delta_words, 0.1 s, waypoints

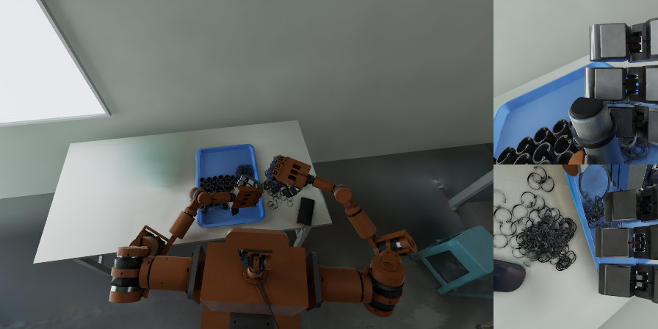R 172 1163 667, 10 99 12, 24 10 -97, 34, tips -132 -54 130, -138 -98 127, -109 -120 126, -87 -145 113. L -58 1290 713, -59 28 76, 74 -19 64, 17, tips -136 64 124, -126 98 122, -88 110 116, -65 133 105. Camera 1399, 0 83 56, 100 0 0

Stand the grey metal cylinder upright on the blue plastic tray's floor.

R right 0 tipaway 1 tipright 1 close 1t500500500i500500500m500500500r500500500 L down 8 ccw 6 close 2t500500500i500500501m500500500r500500500
